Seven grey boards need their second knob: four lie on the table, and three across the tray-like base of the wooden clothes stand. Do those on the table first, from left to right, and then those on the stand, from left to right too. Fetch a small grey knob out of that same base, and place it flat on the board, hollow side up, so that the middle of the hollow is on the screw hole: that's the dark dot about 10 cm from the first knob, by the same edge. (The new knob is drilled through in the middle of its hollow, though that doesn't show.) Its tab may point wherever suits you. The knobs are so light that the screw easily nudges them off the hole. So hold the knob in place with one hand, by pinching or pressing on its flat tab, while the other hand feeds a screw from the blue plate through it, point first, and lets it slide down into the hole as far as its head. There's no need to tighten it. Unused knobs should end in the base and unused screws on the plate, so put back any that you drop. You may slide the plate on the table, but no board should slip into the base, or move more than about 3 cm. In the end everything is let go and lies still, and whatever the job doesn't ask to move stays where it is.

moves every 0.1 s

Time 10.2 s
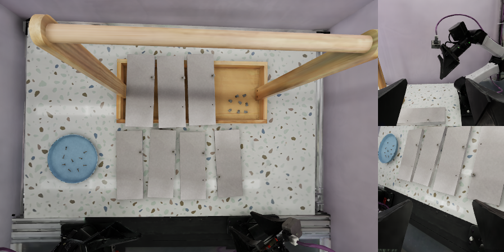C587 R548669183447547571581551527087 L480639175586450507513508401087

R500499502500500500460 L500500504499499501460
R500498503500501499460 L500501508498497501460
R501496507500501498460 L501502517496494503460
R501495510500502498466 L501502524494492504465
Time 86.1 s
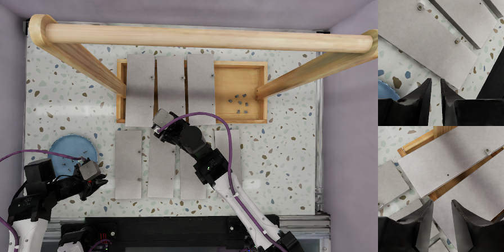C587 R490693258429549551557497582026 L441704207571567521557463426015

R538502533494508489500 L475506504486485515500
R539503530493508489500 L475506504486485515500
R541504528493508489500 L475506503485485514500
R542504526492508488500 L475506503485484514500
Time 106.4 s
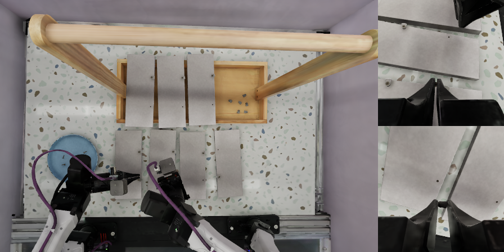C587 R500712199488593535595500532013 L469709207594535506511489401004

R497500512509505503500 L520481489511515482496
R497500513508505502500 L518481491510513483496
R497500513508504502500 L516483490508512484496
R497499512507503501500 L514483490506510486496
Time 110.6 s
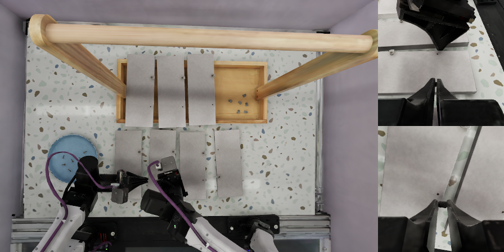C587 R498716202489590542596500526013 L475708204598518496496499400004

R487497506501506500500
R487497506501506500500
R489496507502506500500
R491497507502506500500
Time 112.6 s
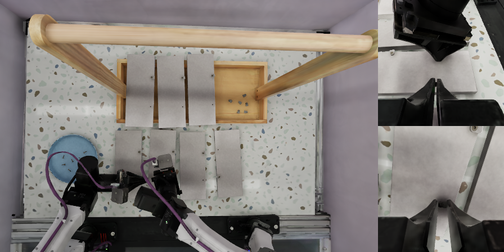C587 R494719203491590543598500520012 L475708204598518496496499400004

R499501503
hold
hold
hold
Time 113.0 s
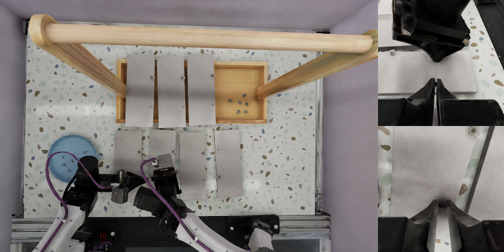C587 R494719204492589544598500519012 L475708204598518496496499400004

hold
R500500500499500500514
R500500500499500500514
R500500500499500500512
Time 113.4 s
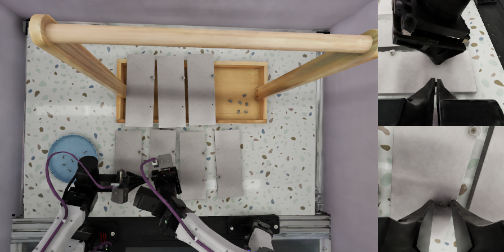C587 R494720204492589544598500519025 L475708204598518496496499400004

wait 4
R499498499
R499497499
R499493499
R499490499
R498487499
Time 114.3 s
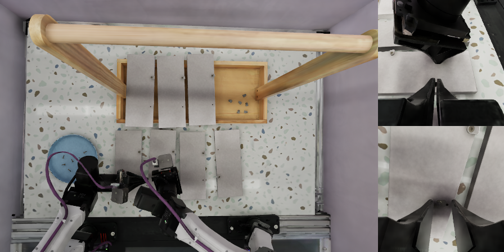C587 R495719204493590544598498519026 L475708204598518496496499400004

R497483500
R497481500501499502500
R497480500
R497479500503494503500
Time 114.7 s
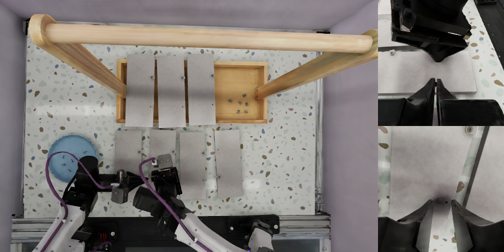C587 R495718204494590543598497519026 L475708204598518496496499400004

R496476501506490504500
R495475501510483506500
R495476500513478507500
R498482500514475507500
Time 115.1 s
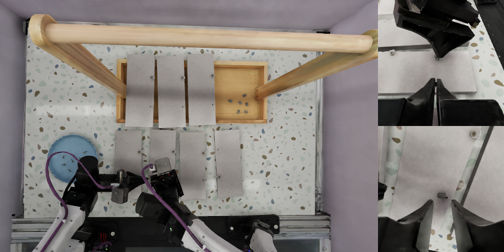C587 R495714203485587547595499532026 L475708204598518496496499400004

R496484502515474507500
R494485505516474509500
R491484505516473511500
R489484503515472513500
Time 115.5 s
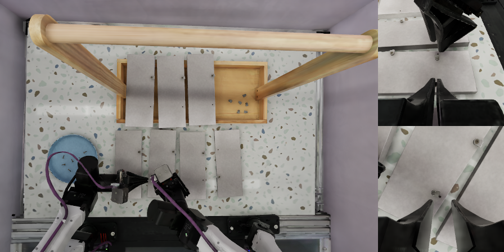C587 R497714203471581551585498552026 L475708204598518496496499400004

R487484503514471514500
R485484502514471515500
R486484503513471516500
R486484504513471517500
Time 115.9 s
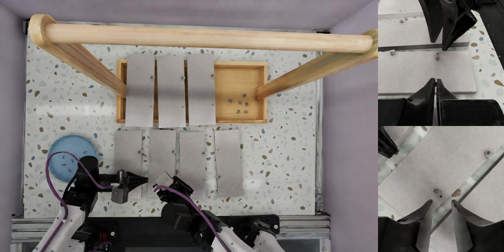C587 R498714202452574548570500571026 L475708204598518496496499400004

R486483503513471518500
R485482502512471519500
R485482500512470520500
R485481499512469521500
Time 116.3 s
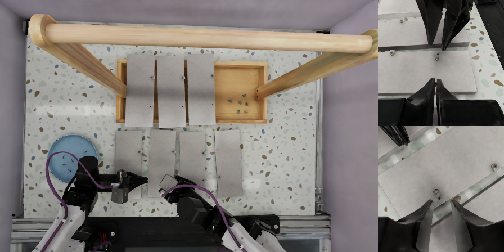C587 R498715203435565538553503585026 L475708204598518496496499400004

R485481498512469522500
R485480497511468522500
R485479496511468523500
R487483495509468523500
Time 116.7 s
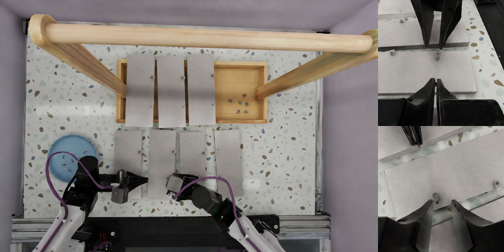C587 R497715205418552525532505595026 L475708204598518496496499400004

R490488492508467522500
R491489490507467522500
R491486489508467522500
R492486488508470521500
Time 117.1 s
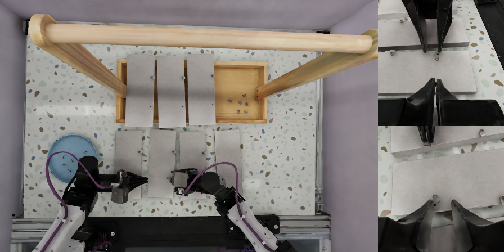C587 R496717205408540505509509599026 L475708204598518496496499400004

R494487488508473519500
R494488490508479516495
R494489493508484513495
R495489495507489510500
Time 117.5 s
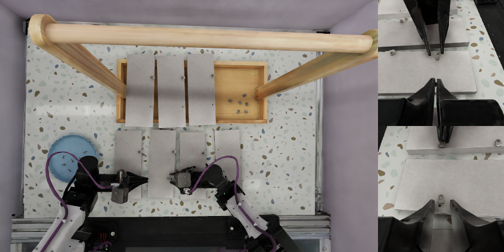C587 R495718203405530491493508599022 L475708204598518496496499400004

R496490496506492508500
R497492498505494506500
R498492499505495506500
R498492499505495505500
